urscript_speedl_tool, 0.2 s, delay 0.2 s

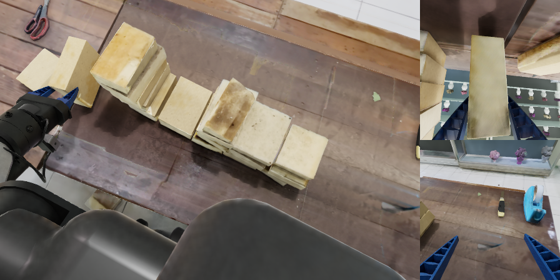R 500 638 -16, 9 57 82, 99 0 -11, 101. L -359 762 328, 26 59 76, -96 12 24, 48. Camera 885, 0 97 25, 100 0 0

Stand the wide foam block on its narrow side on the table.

speedl(in_tool([0.000, 0.000, 0.000, 0.00, 0.00, 0.00]), a=5) # right
rq_move(0) # right
speedl(in_tool([0.006, -0.010, 0.078, 0.05, 0.00, 0.19]), a=5) # left
rq_move(172) # left
